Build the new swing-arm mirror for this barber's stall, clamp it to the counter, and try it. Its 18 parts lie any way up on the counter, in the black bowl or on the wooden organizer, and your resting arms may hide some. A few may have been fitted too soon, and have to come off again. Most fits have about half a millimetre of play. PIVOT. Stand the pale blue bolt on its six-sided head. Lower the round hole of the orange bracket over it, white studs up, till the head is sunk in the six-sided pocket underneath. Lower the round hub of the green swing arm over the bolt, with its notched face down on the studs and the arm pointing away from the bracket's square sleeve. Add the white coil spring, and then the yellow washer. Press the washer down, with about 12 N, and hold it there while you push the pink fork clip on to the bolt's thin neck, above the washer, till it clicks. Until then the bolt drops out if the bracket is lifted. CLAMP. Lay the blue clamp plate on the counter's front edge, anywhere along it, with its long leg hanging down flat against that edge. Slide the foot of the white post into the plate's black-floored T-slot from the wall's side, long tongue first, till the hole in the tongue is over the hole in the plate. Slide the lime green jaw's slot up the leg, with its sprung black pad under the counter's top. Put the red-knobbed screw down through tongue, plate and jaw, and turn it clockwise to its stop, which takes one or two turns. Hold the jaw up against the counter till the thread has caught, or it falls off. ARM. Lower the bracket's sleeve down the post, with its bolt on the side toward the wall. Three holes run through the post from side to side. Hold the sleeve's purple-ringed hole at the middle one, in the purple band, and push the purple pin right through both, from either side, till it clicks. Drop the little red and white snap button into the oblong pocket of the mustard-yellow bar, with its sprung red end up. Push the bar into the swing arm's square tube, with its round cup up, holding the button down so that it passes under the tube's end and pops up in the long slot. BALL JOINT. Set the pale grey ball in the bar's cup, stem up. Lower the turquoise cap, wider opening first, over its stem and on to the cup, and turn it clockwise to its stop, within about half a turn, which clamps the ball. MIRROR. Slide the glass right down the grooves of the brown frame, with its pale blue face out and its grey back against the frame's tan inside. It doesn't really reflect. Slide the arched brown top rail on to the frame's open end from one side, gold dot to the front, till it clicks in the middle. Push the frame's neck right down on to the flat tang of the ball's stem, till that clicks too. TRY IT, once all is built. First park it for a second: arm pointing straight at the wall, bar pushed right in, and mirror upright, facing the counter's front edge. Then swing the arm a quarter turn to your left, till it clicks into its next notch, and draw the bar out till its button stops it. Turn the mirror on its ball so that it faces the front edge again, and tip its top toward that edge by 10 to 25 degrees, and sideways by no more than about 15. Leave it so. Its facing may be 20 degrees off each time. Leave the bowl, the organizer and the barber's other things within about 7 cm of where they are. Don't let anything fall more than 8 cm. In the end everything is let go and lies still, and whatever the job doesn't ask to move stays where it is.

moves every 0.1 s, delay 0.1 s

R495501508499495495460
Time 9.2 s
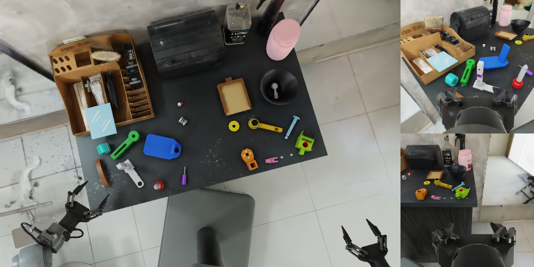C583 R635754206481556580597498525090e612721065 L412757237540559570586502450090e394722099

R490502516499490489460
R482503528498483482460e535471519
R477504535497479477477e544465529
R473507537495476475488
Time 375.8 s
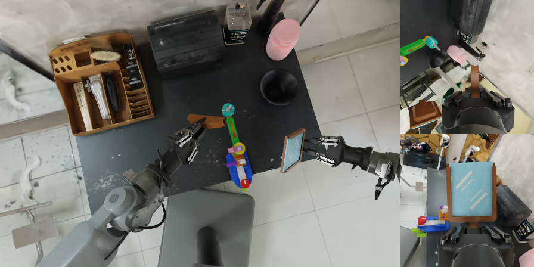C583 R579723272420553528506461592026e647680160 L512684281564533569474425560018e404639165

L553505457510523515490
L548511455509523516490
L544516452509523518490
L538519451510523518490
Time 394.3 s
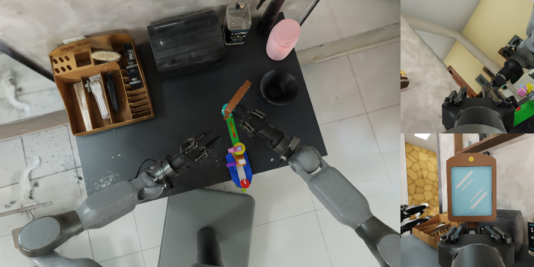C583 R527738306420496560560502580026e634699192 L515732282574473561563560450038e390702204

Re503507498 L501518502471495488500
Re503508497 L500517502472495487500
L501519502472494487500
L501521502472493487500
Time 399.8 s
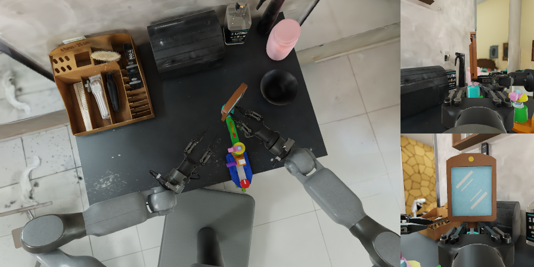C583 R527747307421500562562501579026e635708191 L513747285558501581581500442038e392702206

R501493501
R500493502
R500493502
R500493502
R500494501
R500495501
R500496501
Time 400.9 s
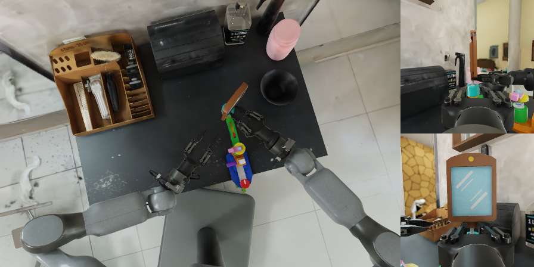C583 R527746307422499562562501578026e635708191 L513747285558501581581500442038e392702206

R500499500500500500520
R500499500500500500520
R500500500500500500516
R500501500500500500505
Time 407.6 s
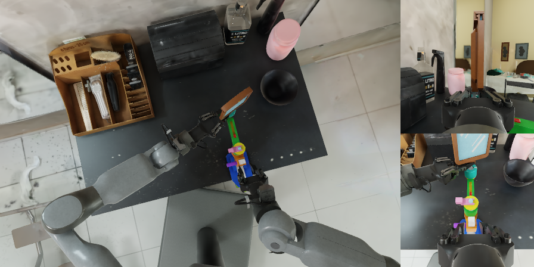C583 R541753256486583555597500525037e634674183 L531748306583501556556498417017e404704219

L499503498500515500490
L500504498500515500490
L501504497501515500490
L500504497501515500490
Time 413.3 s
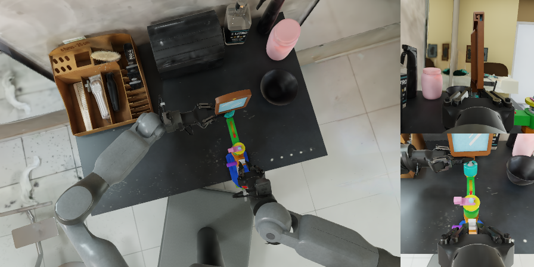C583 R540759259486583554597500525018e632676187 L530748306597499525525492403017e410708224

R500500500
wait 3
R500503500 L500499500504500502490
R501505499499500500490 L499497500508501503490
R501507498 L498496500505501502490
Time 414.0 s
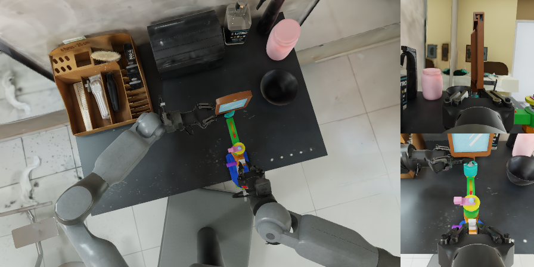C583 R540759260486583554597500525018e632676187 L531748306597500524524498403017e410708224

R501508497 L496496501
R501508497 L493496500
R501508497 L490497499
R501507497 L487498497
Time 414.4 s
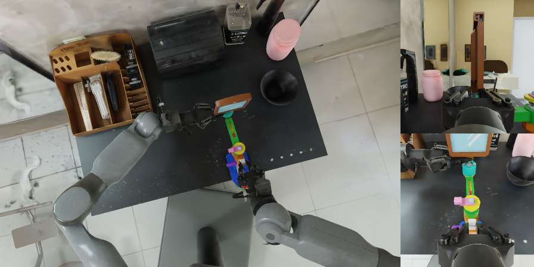C583 R540759260486582555597500525018e633676186 L528748306597500524524499403017e409707223

R501507497 L485498495
R501508497 L483498493
R501508497 L482498492
R501507497 L481499490
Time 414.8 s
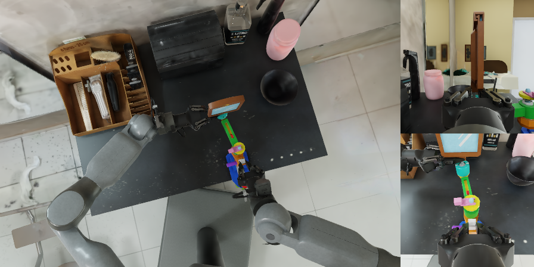C583 R540759260486582555597500525018e633676187 L522748303597500524524499403017e404706219

R501507497 L481499488
R501508497 L478499484
R501508497 L476499480
R501507497 L477498475
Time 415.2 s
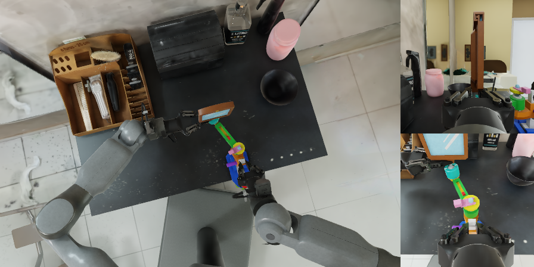C583 R540759260486582555597500525018e633676187 L513748297597500524524499403017e397705212

R501507497 L479498472
R501508497e501507503 L482498469
R501508497e501507503 L484498468
R501507497 L488497466
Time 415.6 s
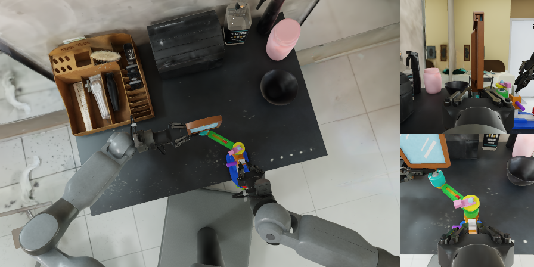C583 R540759260486582555597500525018e633677187 L505748285597500524524499403017e389705202

R501507497 L491498465
R501507497 L495498465
R501507497 L498498465
R501507497 L501498468
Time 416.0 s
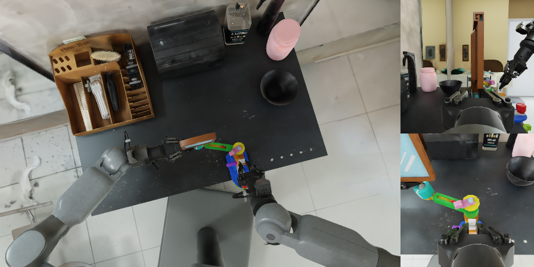C583 R540759260486582555597500525018e633678187 L502748272597500525525500403017e382705191

R501507497 L503498470
R501507497 L504498476
R501507497 L504497480
R501507497 L504497485
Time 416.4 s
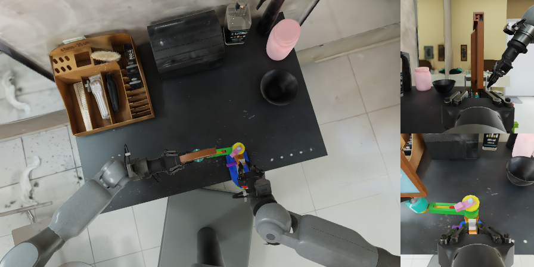C583 R540759260486582555597500525018e633678187 L503748263597500524524499403017e379705184

R501507497 L503497488
R501507497 L503497492
R501507497 L502498495
R501507497 L498498499
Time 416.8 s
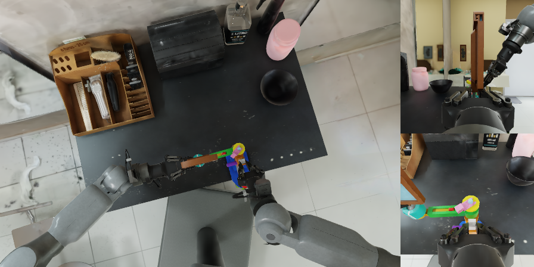C583 R540759260486582555597500525018e633678187 L503748260597500524524499403017e378705182

R501507497 L494498501
R501507497 L490498500
R501507497 L487499499
R501508497 L485499498
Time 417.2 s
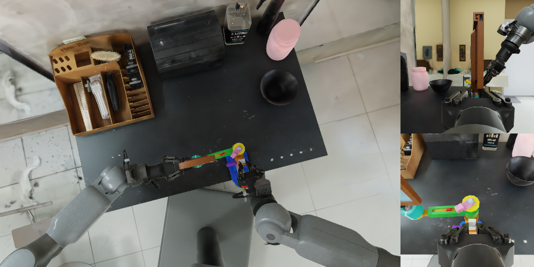C583 R540759260486582555597500525018e633678187 L500748259597500524524499403017e378705179

R501507497 L485499498
R501507497 L485499498
R501507497e501507503 L486500498
R501507497e501507503 L487500499
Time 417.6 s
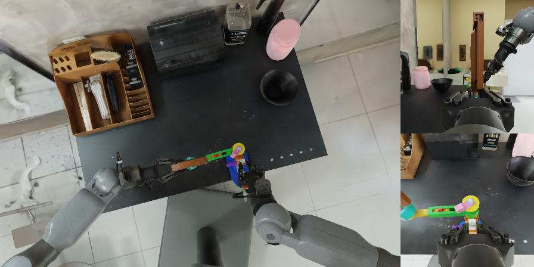C583 R540759260486582555597500525018e633678187 L495749257597500524524499403017e376706175

R501508497 L489499499
R501507497 L491499500
R501507497 L493499500
R501507497 L496498501
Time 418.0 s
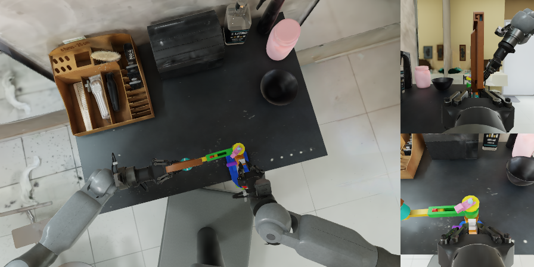C583 R540759260486582555597500525018e633679187 L492749256597500523523499403017e376706173

R501507497 L496498501
R501505498 L498500503
R501503499 L500502504
R501502499 L500504504
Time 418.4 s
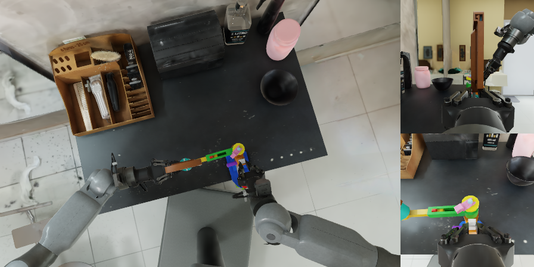C583 R540759260486583555597500525018e633679187 L492749257597500523523499403017e376706173

R500500500 L500506503
L500505502
L500503501
L500502500
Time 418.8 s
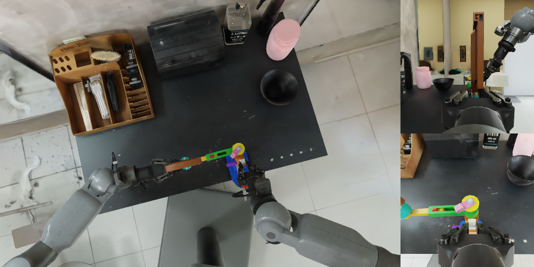C583 R540759260486583554597500525018e633679187 L492750257597499524524500403017e376706174

L500502500
L500502500
L500503500
L500502500
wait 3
R500500499501500500519 L500499498507500502490
R500500499501500500519 L500497496514500503490
R501500500500500500516 L500494494516499503490
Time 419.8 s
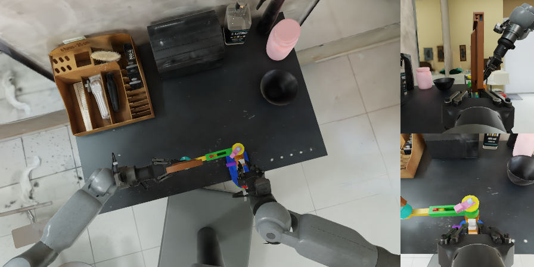C583 R539759259486583554597500525032e633679187 L492751257597500524524509403017e376706173

R501500500500500500505 L500493495516499503490
R502493496 L500493497510500501490
R502487492 L500494500503500500490
R503478489 L500495501
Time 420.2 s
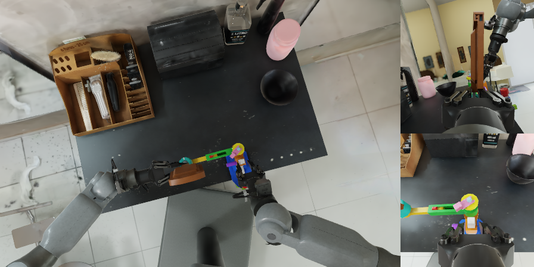C583 R540758258486584553597500525036e634678185 L492751255597500525524522405017e375706171

R503473486 L500494501
R504470485 L500494501
R504469485 L500494501
R504473488 L500495500
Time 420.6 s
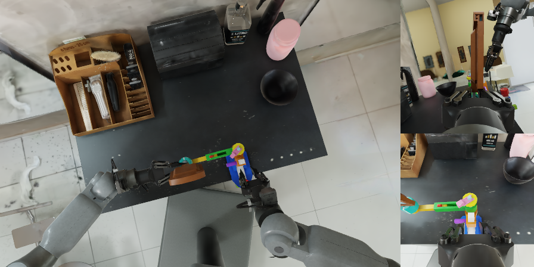C583 R542748251486584553597500525036e636675180 L492750256597501525524522406017e375706171

R502478491 L500496500
R501488496 L500497500
R500494499
R500498500
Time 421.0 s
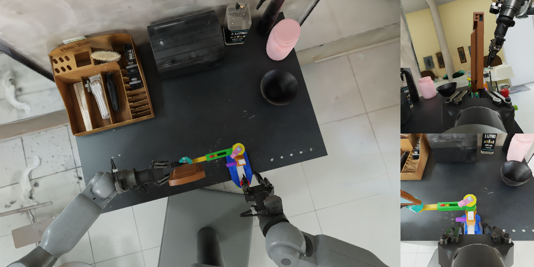C583 R543743249486583554597500525036e637673177 L492749255597500525524523406017e375706171

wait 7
L500502500
L500504500
L500505500
L500505501
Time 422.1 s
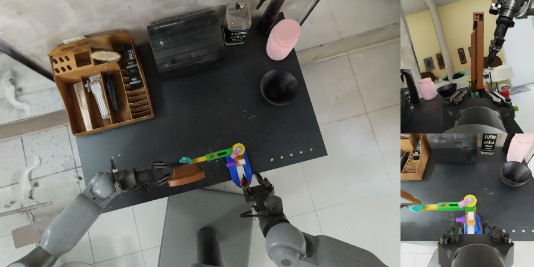C583 R542743249486583554597500525036e637673177 L492749255597499525524523406017e375706171

L500504501
L500503500
L500503500
L500503500
L500503500
L500502500
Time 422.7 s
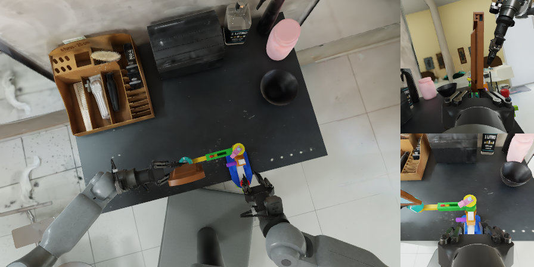C583 R542743249486583554597500525036e637673177 L492750256597500525524523406017e375706171

hold
hold
L500502500
L499503500
L499502499
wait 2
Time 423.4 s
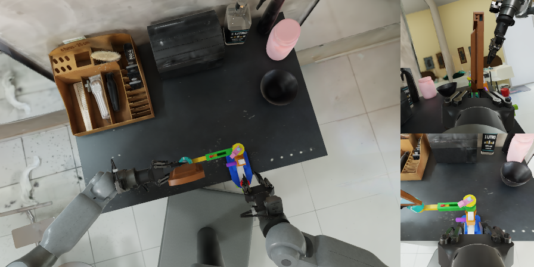C583 R542743249486583554597500525036e637673177 L492750256597500525524523406017e375706171

hold
L500500500500500500521
L500500500500500500521
L500501500500500500517
L500501500500500500505
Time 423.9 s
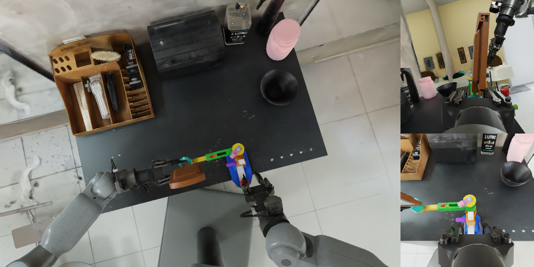C583 R542743249486583554597500525036e637673177 L492751256597500525524523406036e375706171

hold
hold
hold
hold
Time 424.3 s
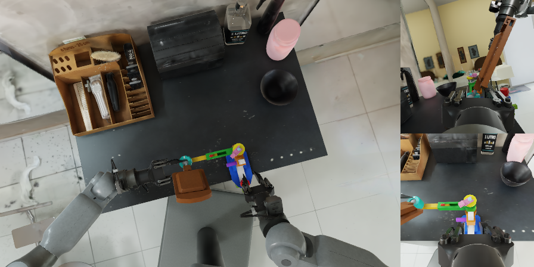C583 R542743249486583554597500525036e637673177 L492751255597500525524523406037e375706171

hold
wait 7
L500499500500500500494
L500499500500500500494
L500499500500500500495
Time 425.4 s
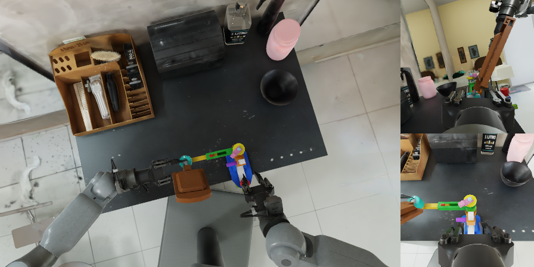C583 R542743249486583554597500525036e637673177 L492751256597500525524523406033e375706171

hold
hold
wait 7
L500500500500500500494
L500500500500500500494
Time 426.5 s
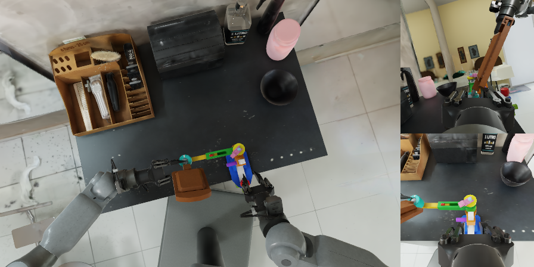C583 R542743249486583554597500525036e637673177 L492751256597500525524523406030e375706171

L500500500500500500495
hold
hold
hold
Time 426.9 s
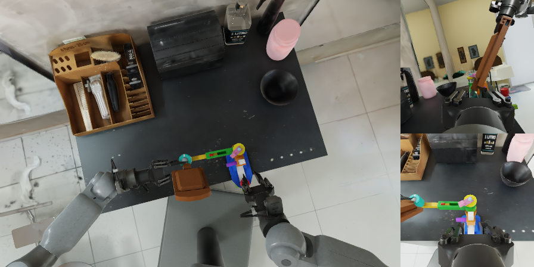C583 R542743249486583554597500525036e637673177 L492751256597500525524523406026e375706171

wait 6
L500500500500500500493
L500500500500500500493
L500500500500500500495
hold
hold
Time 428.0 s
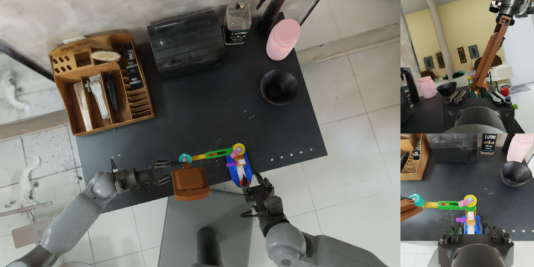C583 R542743249486583554597500525036e637673177 L492751256597500525524523406023e375706171

hold
L500500500500500500490
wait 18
L500500500496499498490
L500500500493497496490
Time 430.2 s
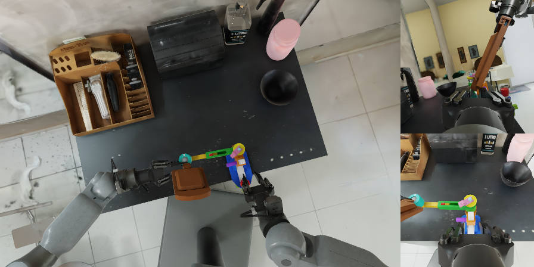C583 R542743249486583554597500525036e637673177 L492750256597499525525521406022e375706171

L500501499491496495490
L500502498490496495490
L501502498490496495490
L501502498490496495490
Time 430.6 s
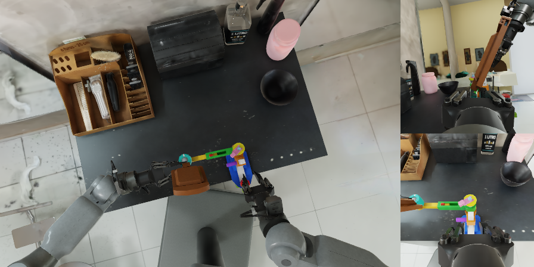C583 R542743249486583554597500525036e637673177 L491750256595496532532507405022e375706170

L501502498490497495490
L501503498491497495490
L501503497491497495490
L501503497490497495490
